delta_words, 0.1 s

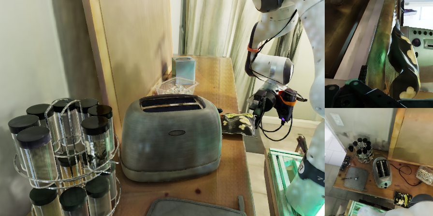R 315 396 698, -62 17 -76, -11 -99 -13, 88. Camera 422, -1 44 90, 100 1 0

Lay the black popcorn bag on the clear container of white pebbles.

R right 2 down 1 away 1 tipaway 0
